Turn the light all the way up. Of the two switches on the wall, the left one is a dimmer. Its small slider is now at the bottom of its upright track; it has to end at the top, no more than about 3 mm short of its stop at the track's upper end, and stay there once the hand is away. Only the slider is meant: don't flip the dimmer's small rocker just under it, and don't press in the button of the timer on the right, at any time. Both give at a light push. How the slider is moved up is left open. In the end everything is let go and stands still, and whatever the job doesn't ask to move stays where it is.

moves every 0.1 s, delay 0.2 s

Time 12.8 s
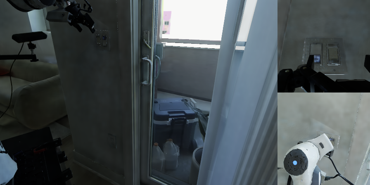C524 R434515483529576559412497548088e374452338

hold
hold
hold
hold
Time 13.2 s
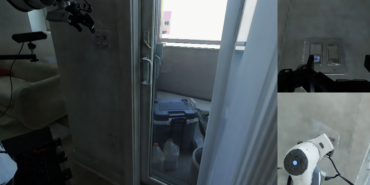C524 R434515483529576559412497548088e374452338

hold
hold
hold
hold
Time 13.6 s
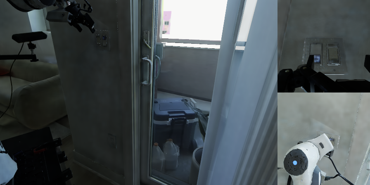C524 R434515483529576559412497548088e374452338

done
